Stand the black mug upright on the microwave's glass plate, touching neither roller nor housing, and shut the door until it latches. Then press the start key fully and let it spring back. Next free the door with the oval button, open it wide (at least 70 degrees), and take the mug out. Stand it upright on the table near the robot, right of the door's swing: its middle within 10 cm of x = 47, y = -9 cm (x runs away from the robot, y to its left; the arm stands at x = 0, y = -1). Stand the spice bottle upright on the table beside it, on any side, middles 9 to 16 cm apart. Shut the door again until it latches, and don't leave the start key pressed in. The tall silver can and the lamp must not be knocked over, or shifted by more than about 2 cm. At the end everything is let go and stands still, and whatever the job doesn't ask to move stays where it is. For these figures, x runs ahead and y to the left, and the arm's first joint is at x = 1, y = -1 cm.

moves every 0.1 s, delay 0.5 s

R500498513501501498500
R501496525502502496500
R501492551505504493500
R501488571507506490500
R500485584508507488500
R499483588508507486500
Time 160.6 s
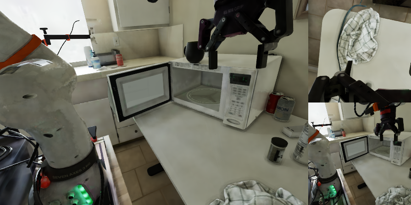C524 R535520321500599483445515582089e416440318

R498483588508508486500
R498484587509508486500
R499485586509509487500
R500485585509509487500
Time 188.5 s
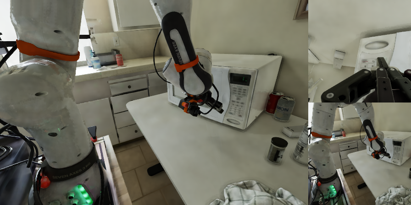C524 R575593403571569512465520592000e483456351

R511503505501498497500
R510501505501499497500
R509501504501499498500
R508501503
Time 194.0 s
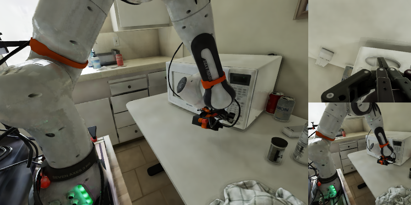C524 R587605404573567517455527585000e496468353

R511506507
R512506509
R514505511
R513504510
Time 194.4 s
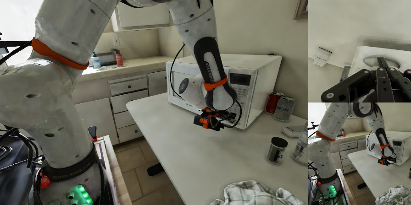C524 R588605406573566518455526586000e497470352

R512502511
R503500503
R494499494
R483497483
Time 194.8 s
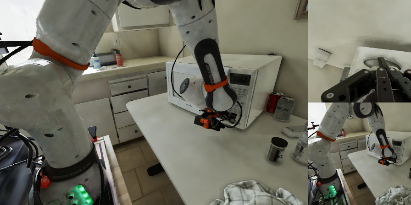C524 R589606406572567517455526586000e498471352

R473495473
R467484468504505499500e482470476
R462474464506511500500e474462475
R463461466509519503500
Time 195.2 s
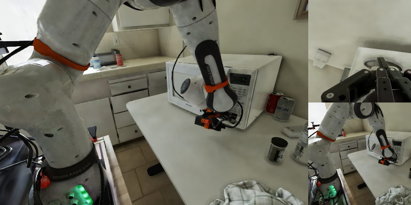C524 R589607405572567517455526585000e498471351

R466452469511526505500
R469445474512531506500
R469444477512532507500
R469444480511530508500
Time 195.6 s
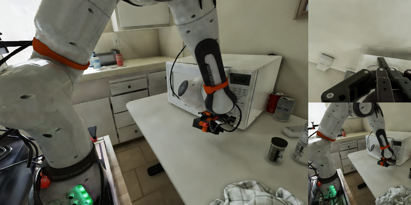C524 R583605399572568516459522588000e495466348

R470445482509528509500
R473446485507525509500
R475447487505522510500
R477448490504518510500
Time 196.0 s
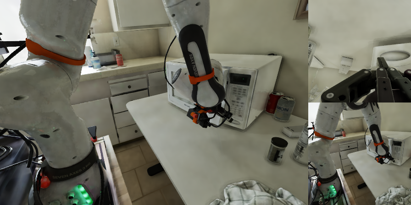C524 R579593395571570505483510598000e487457345

R478449493502515511500
R479447494501515512500
R479444494500516513500
R480437498500518514500
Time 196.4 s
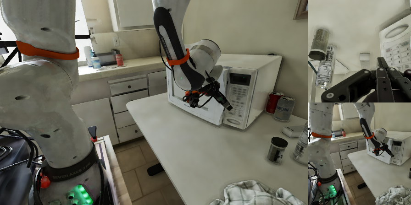C524 R576576394564577494511499599000e475448343

R483431503500519516500
R491440521500518516500
R498452538501517516500
R506476553501514514500
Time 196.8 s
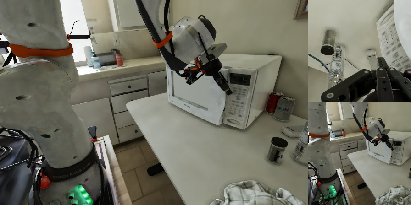C524 R574558396554584490527495596000e464443341

R514495562501512514500
R518510558501511512500
R519516553501510511500
R515516539501509509500
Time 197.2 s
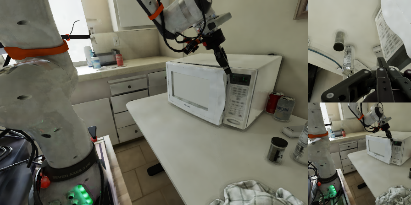C524 R572534404540590484546495589000e459442343

R510512528500508508500
R504509515499506506500
R499507507498505505500
R496506501498504504500
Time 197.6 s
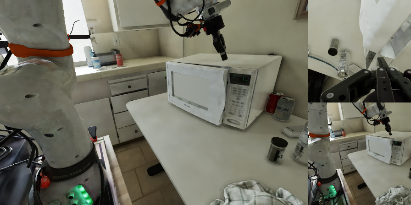C524 R576531419532593484552496586000e468446348

R494506498497504504500
R492507497497504504500
R492508496497504504500
R493507498498503503500
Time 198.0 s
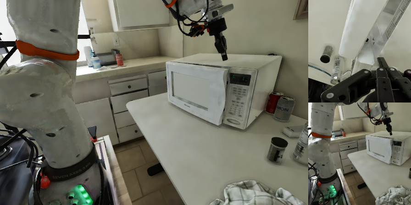C524 R580532427529595485554497584000e476452352

R496505499
R498502499
hold
hold
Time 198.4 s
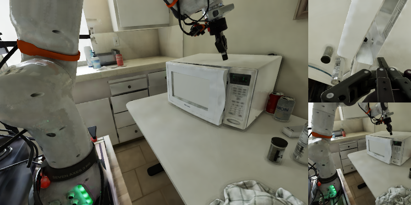C524 R579533427526595483556499583000e478453353

hold
hold
hold
hold
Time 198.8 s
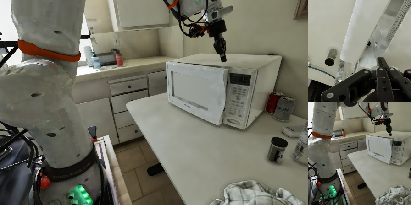C524 R579534427525595482558501582000e478454354

R499509499
R499519499
R498530498
R498538498
R500535498
R502530497
R494518489500499497500
R484510482500499496500
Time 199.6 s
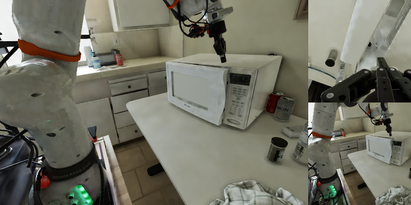C524 R578537426523595481558502581000e479454354

R465504477500497496500
R448499472500496496500
R427496472500495496500
R413496473500494497500
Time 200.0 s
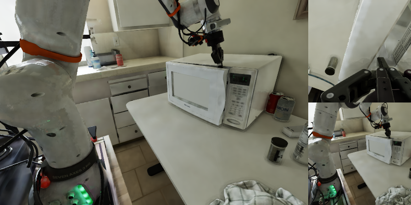C524 R576547427521596482558503581000e479454354

R405497476500492497500
R404498478500491496500
R407499483501490496500
R411500489501489496500
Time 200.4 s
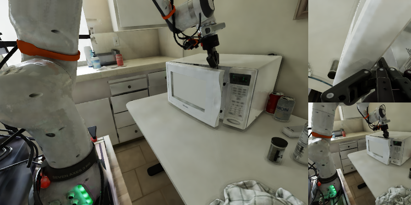C524 R566548425522596482556502583000e473450351

R416500496501488496500
R421500501501487496500
R430500506501487497500
R437501509501488497500
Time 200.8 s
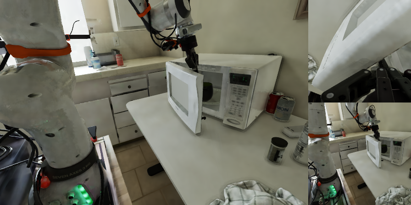C524 R539547424523596484549502587000e455442346

R443501514501488497500
R447502518501488497500
R452502520501489498500
R457503520502490498500
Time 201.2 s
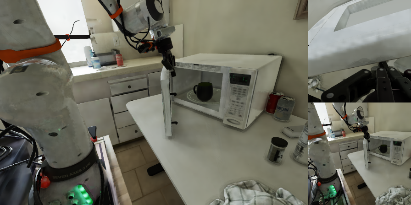C524 R511546429526596487538502592000e438438342

R462503520502491499500
R466502521502492499500
R469501524502492499500
R469501527501491499500
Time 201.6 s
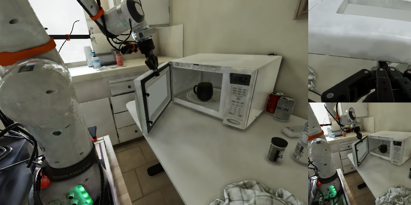C524 R495546436528595490527502596000e432438340

R484503522501491498514
R498504514500492496500
R531505496500493492513
R556505482500493489500
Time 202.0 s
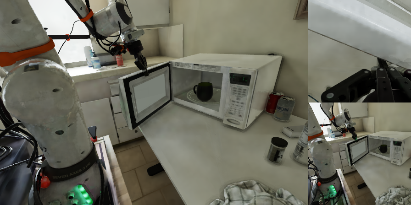C524 R483546442530595493518501598000e431438341

R576506471500492487514
R587507461500491485513
R590509465500489482517
R589510472501487480508
